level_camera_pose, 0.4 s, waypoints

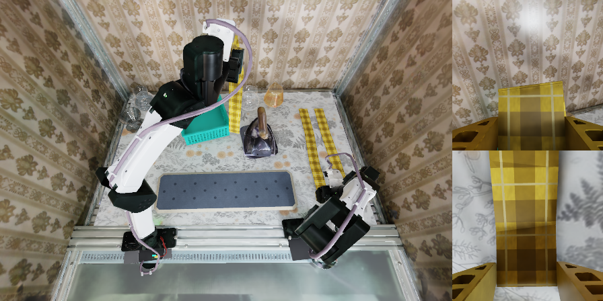R 379 830 260, -6 97 22, 100 5 5, 44. L -8 339 496, 24 12 96, 97 4 -24, 44. Camera 852, -2 87 50, 100 3 0
R595708315494597522600505505044 L498585374524512596597504476044

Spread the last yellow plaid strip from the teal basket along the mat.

R597708314498598520600501504000 L495577372524503597597499476000
